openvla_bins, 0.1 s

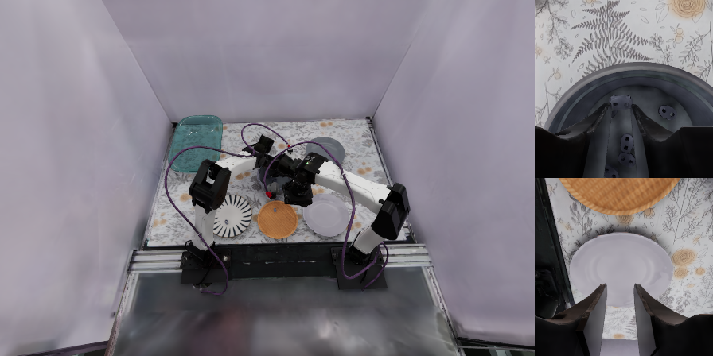R 134 94 855, -12 55 83, -7 -84 54, 27. L 80 -24 1035, 79 26 56, 4 88 -46, 20. Camera 941, -2 -51 -86

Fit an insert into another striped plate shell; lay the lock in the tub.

129 129 129 129 131 125 74 128 129 129 127 128 128 0
